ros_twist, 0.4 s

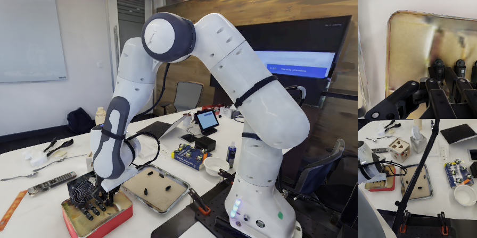R 451 275 73, 0 0 -100, -15 99 0, 19. Camera -131 487 664, 65 -68 -35, -70 -71 6

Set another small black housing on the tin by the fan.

twist: {linear: {x: 0.001, y: -0.008, z: 0.060}, angular: {x: 0.00, y: 0.00, z: 0.04}}
gripper: {position: 0.020}
